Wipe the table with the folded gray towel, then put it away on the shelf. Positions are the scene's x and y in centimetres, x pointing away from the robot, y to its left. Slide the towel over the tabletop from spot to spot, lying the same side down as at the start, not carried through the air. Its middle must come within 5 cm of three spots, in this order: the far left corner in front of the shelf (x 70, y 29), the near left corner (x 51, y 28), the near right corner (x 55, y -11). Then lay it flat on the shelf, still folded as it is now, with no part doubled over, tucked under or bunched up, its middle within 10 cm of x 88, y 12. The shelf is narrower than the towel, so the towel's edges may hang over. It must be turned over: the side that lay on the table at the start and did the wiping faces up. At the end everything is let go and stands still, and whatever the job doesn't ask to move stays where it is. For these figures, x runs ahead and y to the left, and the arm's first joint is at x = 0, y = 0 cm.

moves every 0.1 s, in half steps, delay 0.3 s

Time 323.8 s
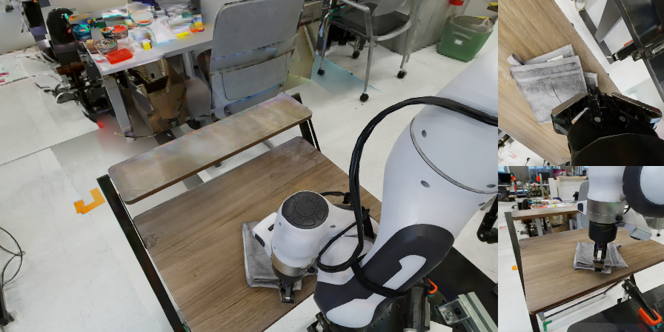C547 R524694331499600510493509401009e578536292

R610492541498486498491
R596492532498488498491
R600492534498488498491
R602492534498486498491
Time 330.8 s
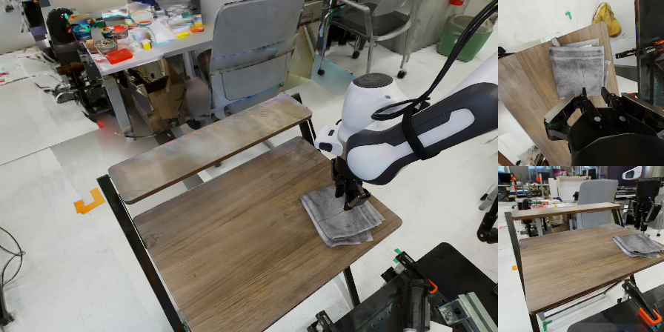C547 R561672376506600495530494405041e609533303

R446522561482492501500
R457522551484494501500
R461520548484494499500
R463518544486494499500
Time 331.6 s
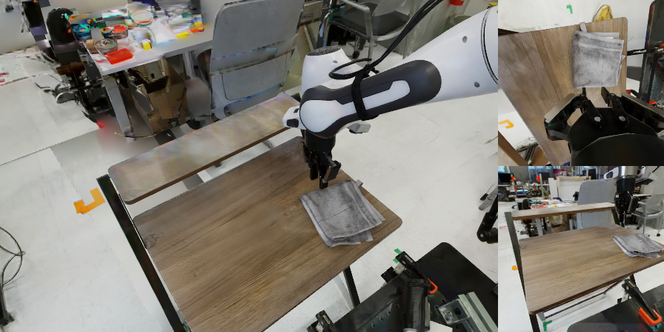C547 R549671390510598482539480410041e602548316

R482520527490498499500
R482520527492498500500
R487522521494500500500
R491522517
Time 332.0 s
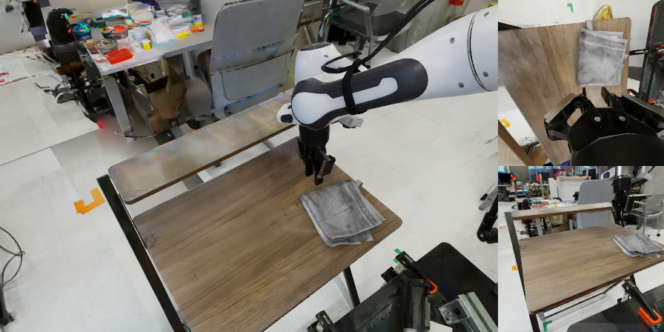C547 R546671393511597480541477412041e600552319

R497522514
R499522512
R501520510
R501520510
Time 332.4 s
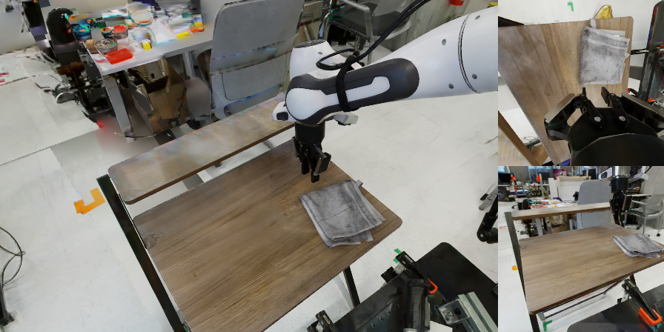C547 R544671395511597478542476412041e599555320

R502518508
R500514508
R498508504
hold
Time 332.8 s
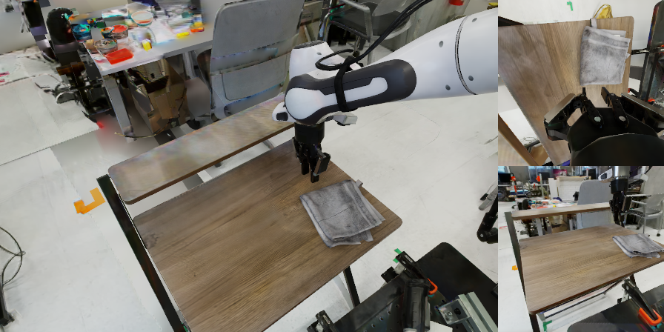C547 R544672396511597477541474413041e598557321

R500496500
R502494498
R502494498
R502496498
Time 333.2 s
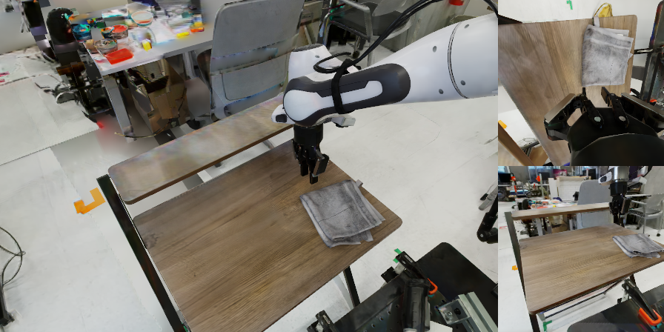C547 R543674397511596476541474413041e598559322

R504496496
R504496496
R504496496
R504496496
R502496496
R506526496
R508556497500504500500
R508572497
R502584500
R496584502502506502500
R492576503504506502500
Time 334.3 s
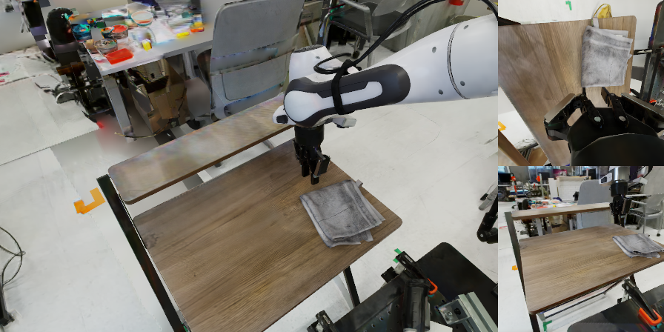C547 R545676396512596476541473413041e598560323

R490566507504506502500
R489554509504506502500
R487546509504506502500
R487540511506506502500
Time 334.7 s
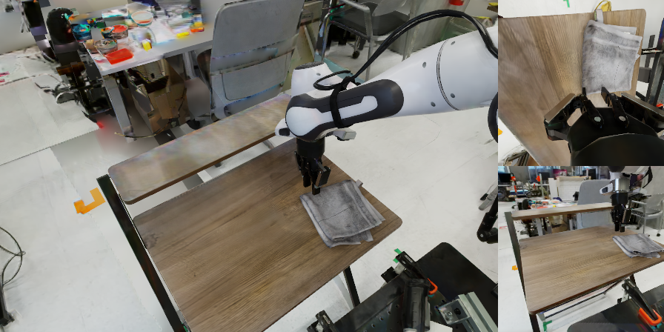C547 R547686395512596474540472413041e597564324

R485538513506504502500
R485534513506504502500
R485534511506504500482
R487532511506504500482
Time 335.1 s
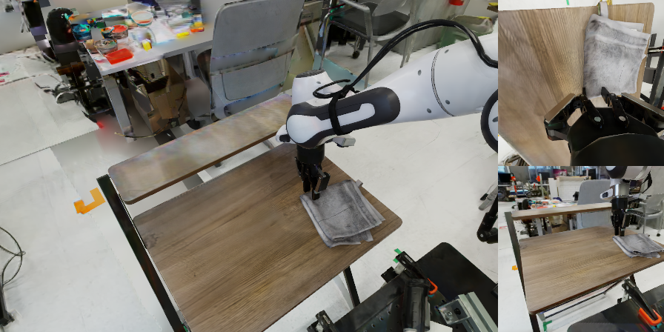C547 R547690395511596474539471413041e597566325

R487530509506504500463
R489528509504504500473
R489526509504504500478
R489526509504504500484
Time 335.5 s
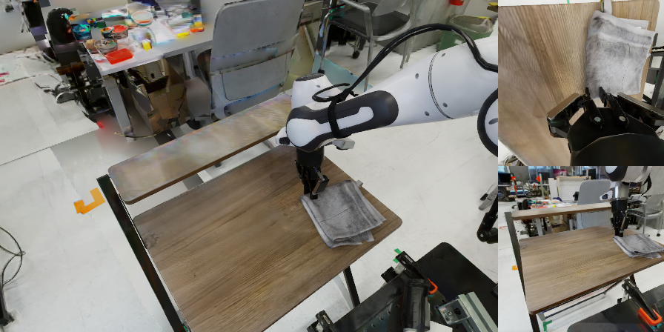C547 R547692395511596474539472412025e597567326

R489526509504504500491
R489526509504504500491
R489526509504504500491
R489524509504504500491
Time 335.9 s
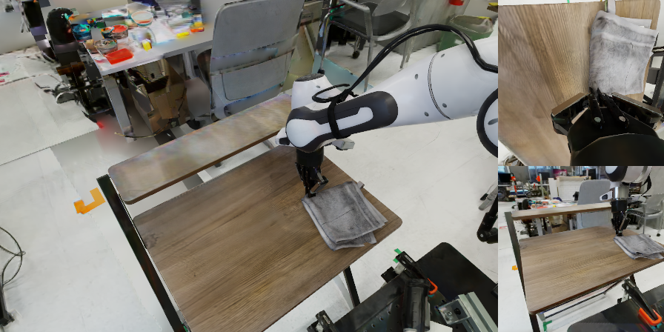C547 R547692395511596474539472412009e597567326

R490520507
R492516505
R494512506
R494514504
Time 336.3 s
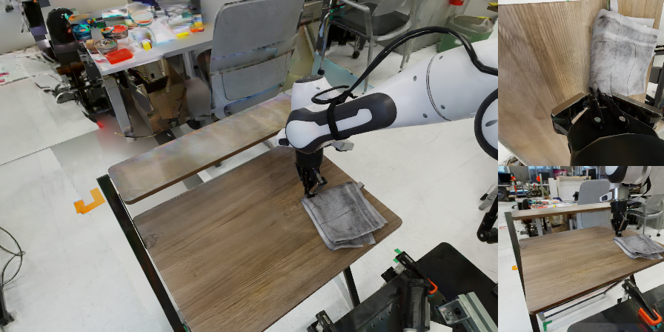C547 R546694395511596474538472412009e597568326

R494514504
R494514504
R496512504
R496512504
R496514504
R496514504
R496514504
R496514504
R492466503507496514491
R488418501512494529491
R486372497513490541491
R499332480511486545491
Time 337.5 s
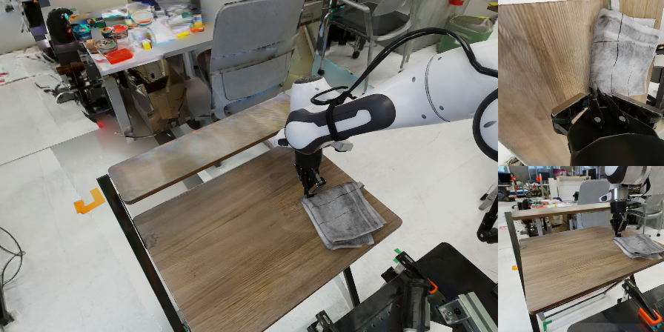C547 R546694395511596475537473411009e596569326

R514354471508488533491
R514348463508486531491
R507348458510486533491
R490338461510488535491
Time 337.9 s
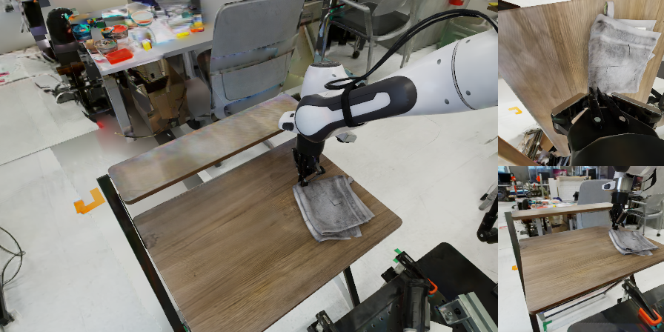C547 R541682400493598483543487411009e604560324

R488328467510490533491
R484326473508492531491
R477328477508494531491
R473334478506494528491
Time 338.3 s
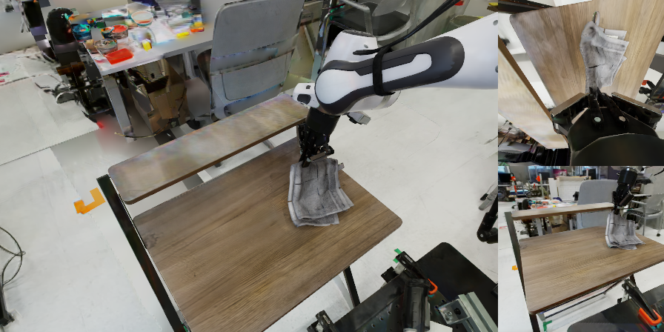C547 R538661401476596487547499411009e612548318

R471338478506494528491
R465342484506492528491
R456346491504492528491
R445360509512498527491
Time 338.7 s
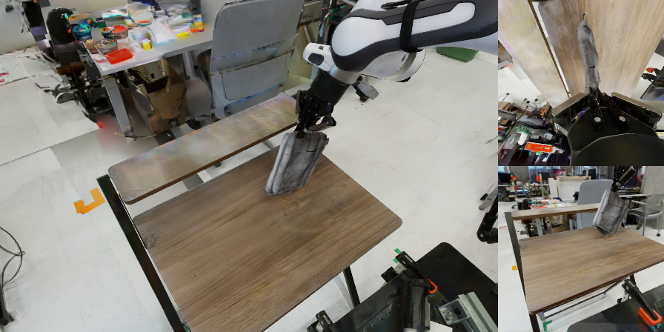C547 R532637403460591492545512411009e616539311

R434376524520504527491
R432402532526508526491
R434426536529510522491
R440442532529510518491
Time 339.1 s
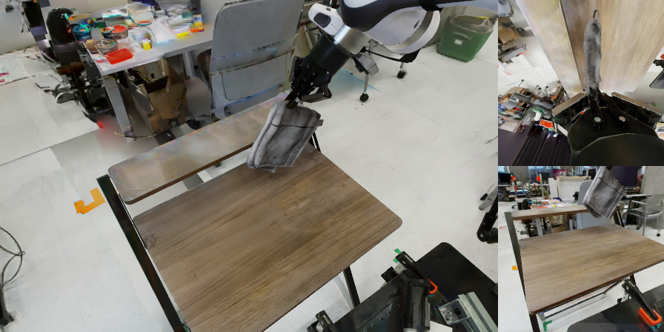C547 R525619405448585496541521411009e618535307

R436456534529512516491
R432462538527512518491
R430468538527512518491
R431474546525514518491
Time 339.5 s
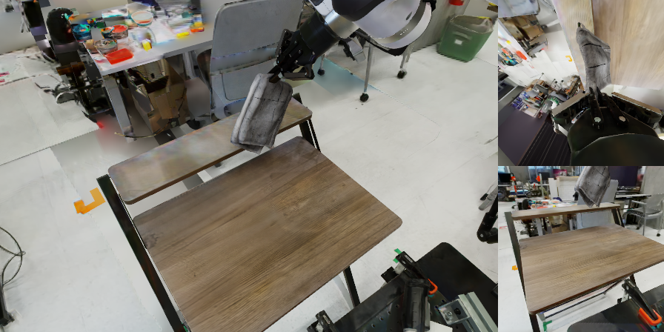C547 R513605415437577514529540413009e616535307

R431474554525514518491
R432474558525514516491
R432476566523514515491
R431478572521512513491
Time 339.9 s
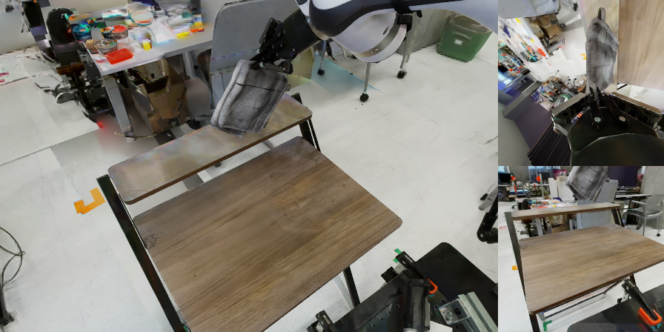C547 R503601422432567529518554418009e612538309

R431480576521512511491
R446482563515508509491
R446484565517508509491
R445484573517508509491
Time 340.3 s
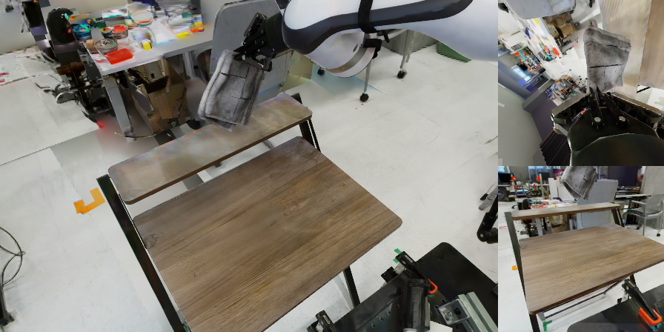C547 R493600431430558541507563423009e605544314

R443484579519510511491
R450484567517508509491
R452486563515508509491
R460482558513508509491
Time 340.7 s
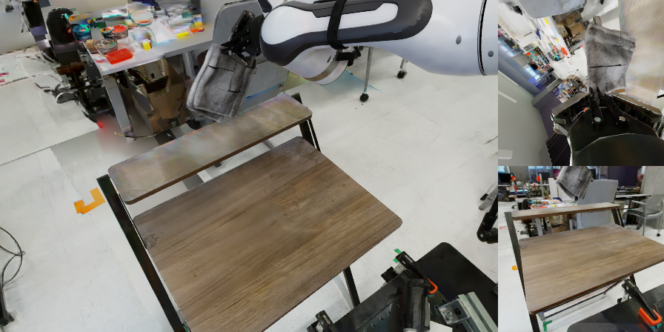C547 R485601440430552549500569427009e597553318

R466478556514506507491
R471476548512506507491
R477476543512504507491
R482476537510504505491
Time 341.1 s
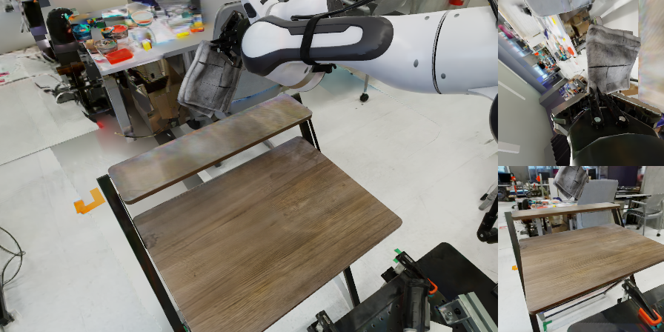C547 R479603446430547554495572431009e590562321

R486476533508504504491
R488476529508504502491
R488476527506502502491
R490478525506502502491
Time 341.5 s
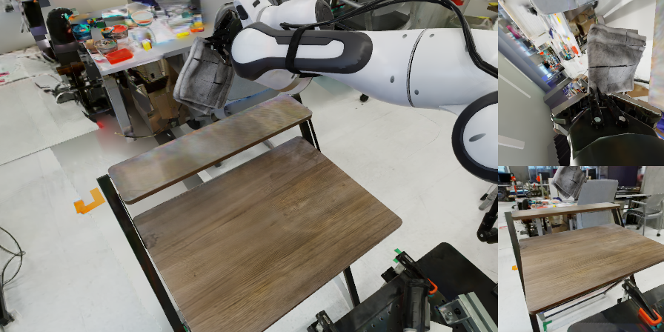C547 R475603451430542557491575434009e584571322

R495480522
R499482516
R501482512
R503480508
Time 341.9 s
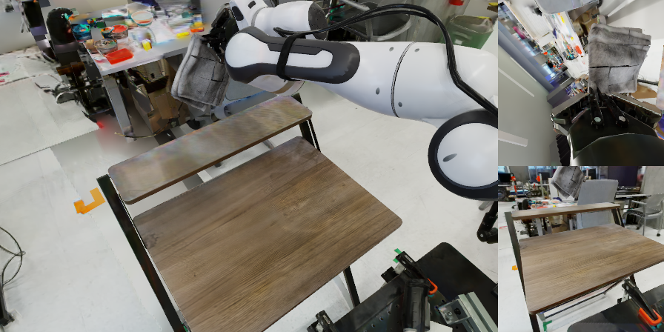C547 R472602454430539560488577437009e579578322

R506480506
R506480506
R506482504
R504488502
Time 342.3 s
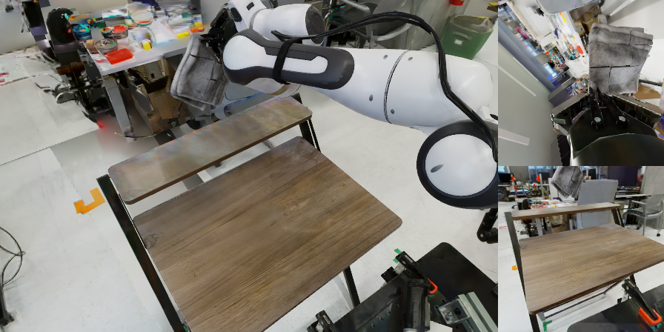C547 R472602456430537561487578438009e577581322

R502496500
hold
hold
hold
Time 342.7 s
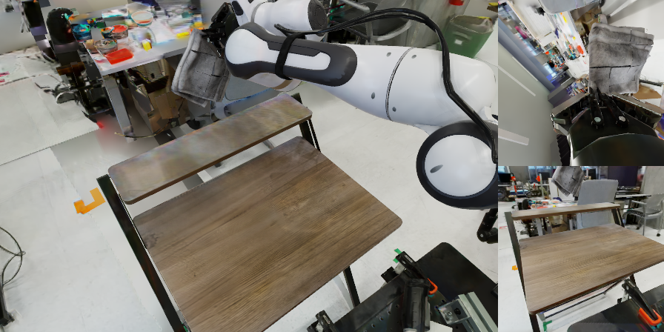C547 R472600457430538561488578438009e577581322

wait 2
R498532496500500496491
R494562494498498494491
R494578494498498494491
R492592494498496494491
R494596496500496492491
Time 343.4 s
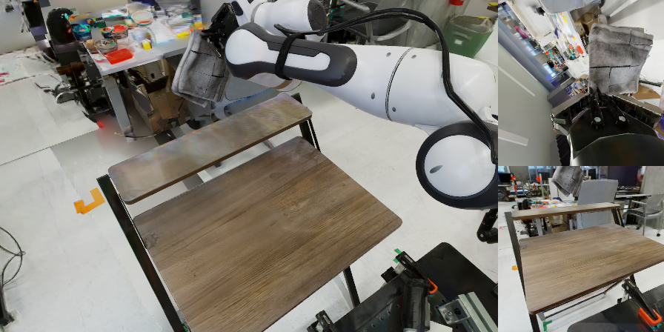C547 R472601456431539561489578438009e577582322

R494586498502496494491
R495580486503496490491
R496574474505496488491
R498566468505494488491
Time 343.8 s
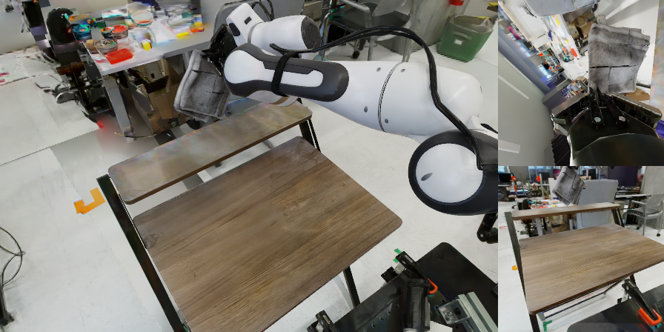C547 R471615455431544558493576435009e577586322

R503556446505494484491
R508546428503492478491
R517538415502492474491
R524530403500492472491
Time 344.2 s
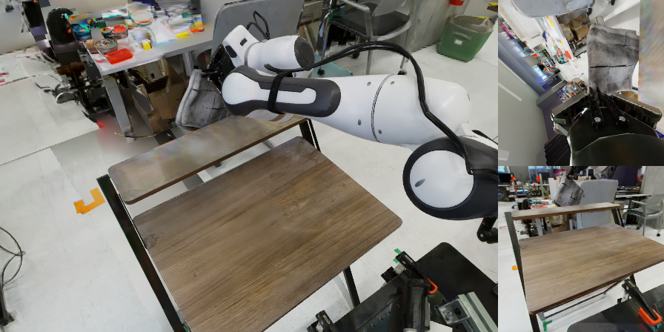C547 R470626452433547557498575434009e576589322

R529530396498494472491
R531532394498494474491
R535536390498496472491
R537540390498496472491
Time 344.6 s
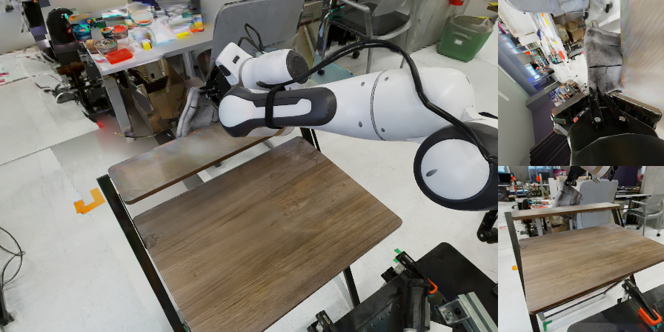C547 R469634444435553555508576436009e578581322

R534536400499498476491
R534536400499498476491
R534540400502498474491
R532534412501498478491
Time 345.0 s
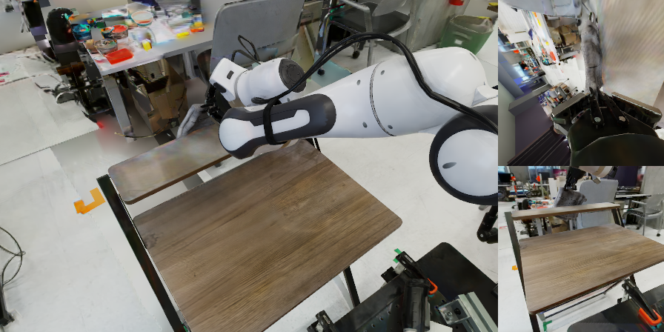C547 R471642430442563552521573435009e576568317

R530534408501498478491
R530538406501498478491
R529534416501498480491
R525532415501498482491
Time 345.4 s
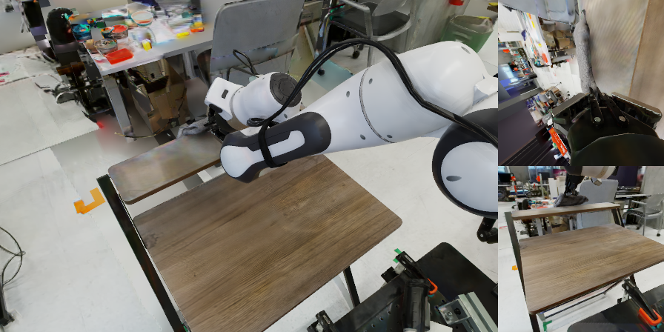C547 R474649419450569552531570436009e572560310

R523528421501498484491
R523526427501498486491
R520522433501498488491
R516518443500498492491
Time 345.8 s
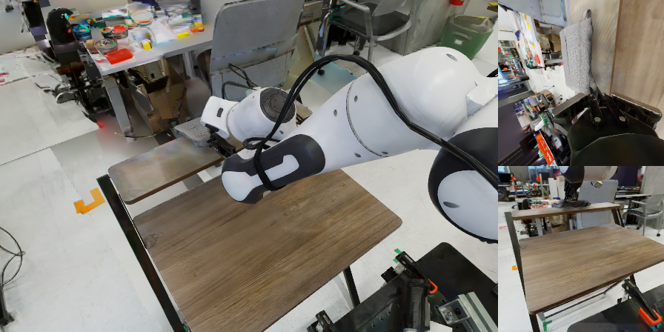C547 R476655410458574552539567436009e567556303

R515514449
R515514453
R517514455
R515516455
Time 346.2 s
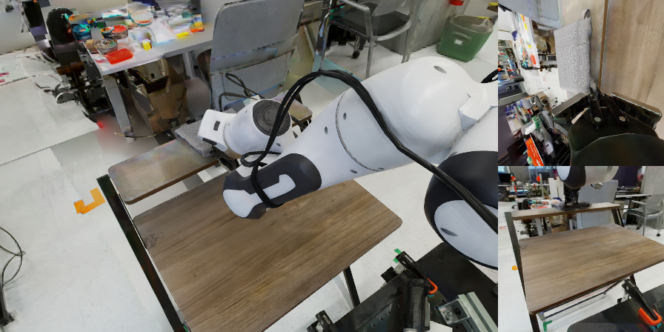C547 R478658405463576553543565437009e563555298

R515516453
R515518453
R513516455
R511516459
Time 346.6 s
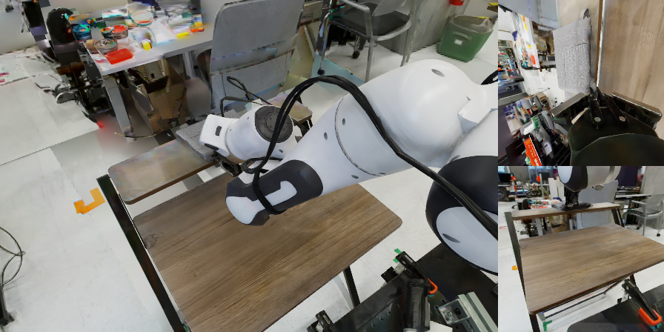C547 R480659403463576554543565438009e563554296

R508514460
R506512464
R506512464
R506512466
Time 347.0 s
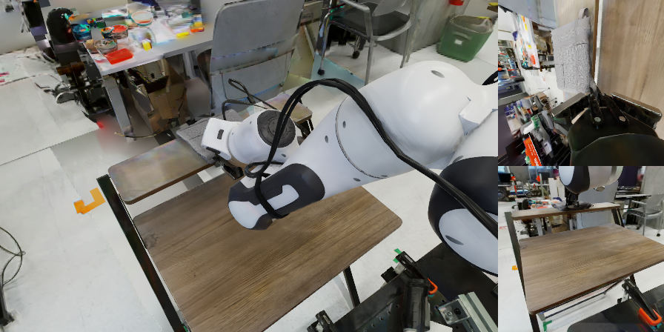C547 R480660401463576554543565438009e563553296

R506512468
R503510476
R503508484
R501508490
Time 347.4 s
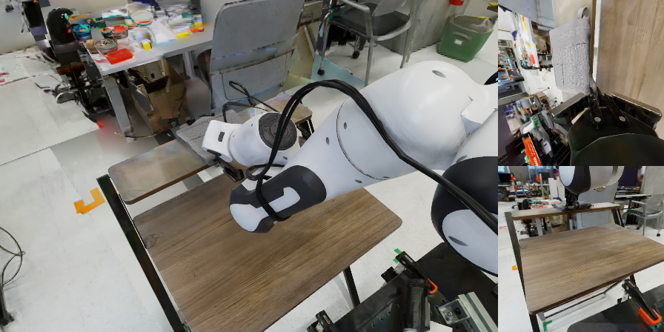C547 R481660399463576553543565438009e563552295

R500508496
R498506498
R498506500
R498506500
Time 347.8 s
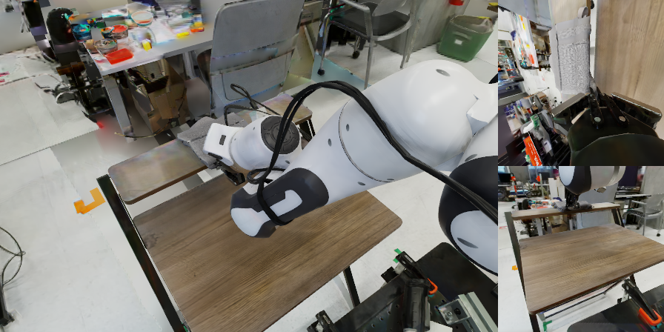C547 R481660397463576553543565437009e563551294

R498506500
R498506502
R498506502
R498506502
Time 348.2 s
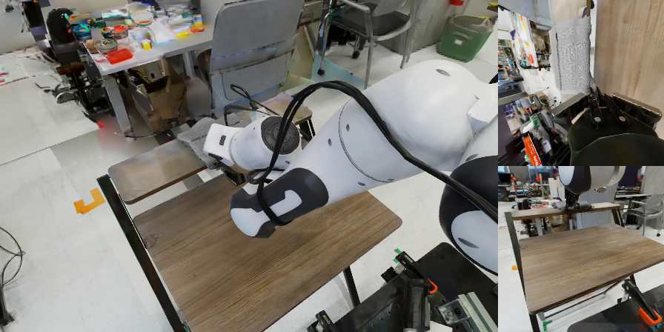C547 R481660396463576553543565437009e563551294

R498506502
R498504502
R498504502
R498504502
R500504502500500498515
R500504502500500498515
R500504502500500498514
R498494508502500500512
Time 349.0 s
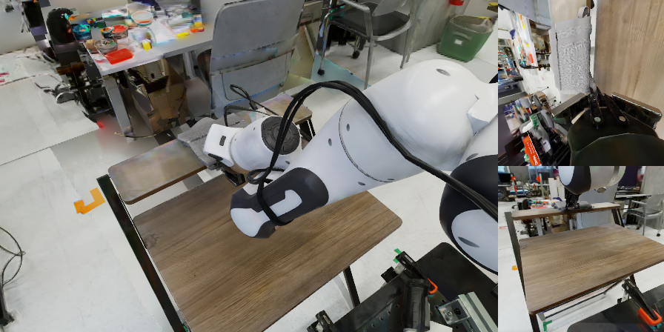C547 R481660396462576552544565437009e563551294

R497482516
R495474518
R495474518
R497478514
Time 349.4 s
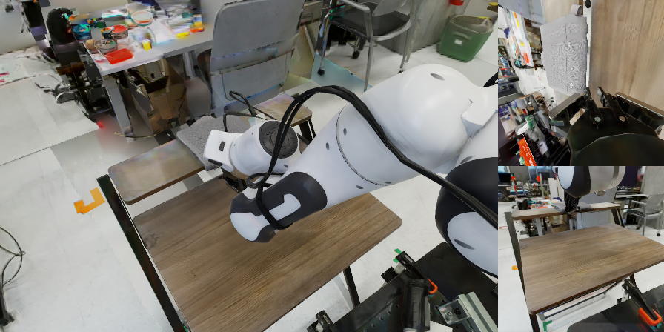C547 R482664394464578551545562436024e562552294

R500486508
R500492502
hold
hold
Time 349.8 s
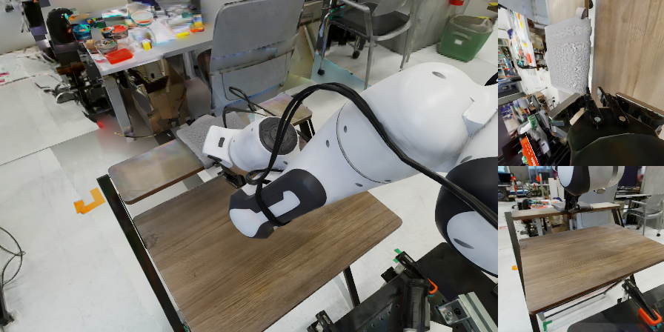C547 R481662396463577552544564437024e563552294

R507494488500500500515
R513488479498500498515
R529474458496500498518
R542462438494500496508
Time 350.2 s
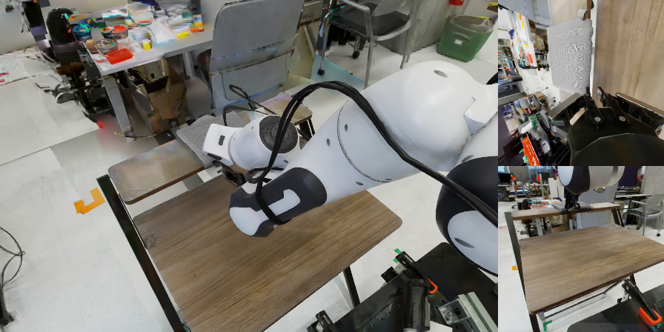C547 R481661397463577552544564437025e563551294

R548428431489500491518
R550398429485500489513
R548370435481500487525
R546352439479500485515
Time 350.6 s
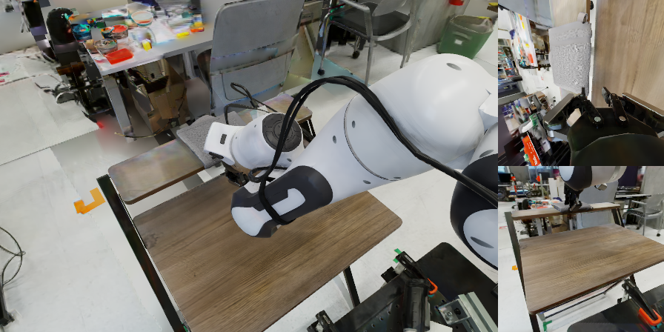C547 R483657394463577552544564437045e565547292

R539394450483500487513
R533442460487500489505
R526490470492500494500
R519518479494500494500
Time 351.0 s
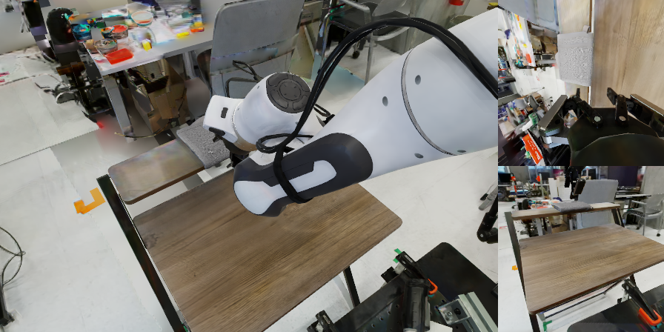C547 R486639389466582547547558433068e573535285

R513524485496500494500
R509516489
R504508492
R502502496
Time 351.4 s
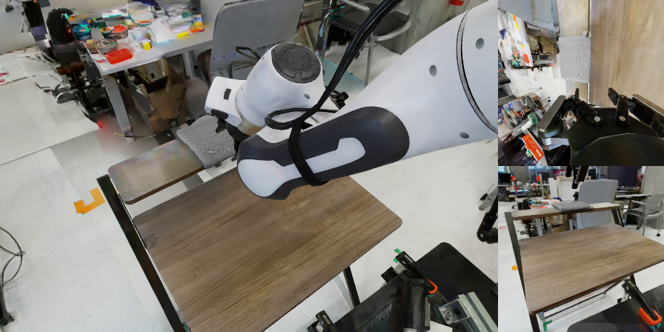C547 R489633386468584544547554431070e578530281

hold
hold
hold
hold
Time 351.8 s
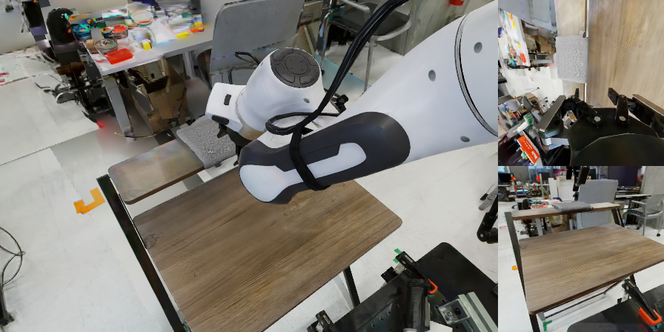C547 R490635384469585543549553431070e578530281

hold
hold
hold
hold
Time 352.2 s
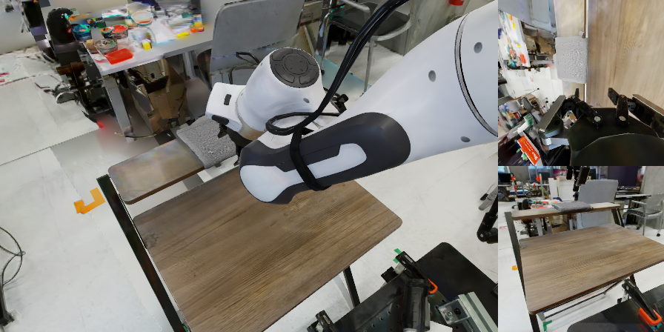C547 R490635384470585543549553430070e578530281

hold
hold
hold
hold
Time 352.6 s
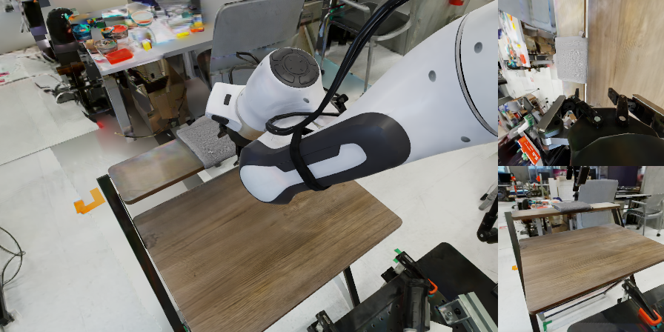C547 R490635384470585543548553430070e578530281

hold
hold
hold
hold
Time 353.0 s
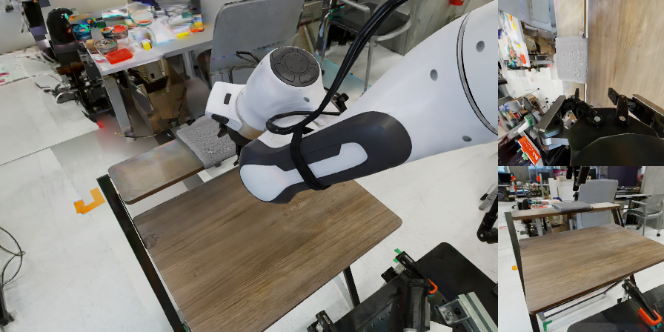C547 R490634384470585543548553430070e578530281

done
